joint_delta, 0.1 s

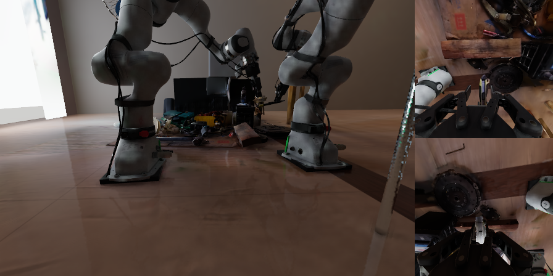R joints -8 -40 -10 -163 13 122 79, 316 -361 219, 6 29 -96, -98 21 0, 30. L joints -8 23 -54 -107 7 133 -141, 332 -257 243, -7 -29 -96, 98 -20 -2, 57. Camera -664 160 245, 97 -12 -23, -12 -99 0

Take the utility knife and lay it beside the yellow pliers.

R459551454522485524474470 L605389441419406483596499
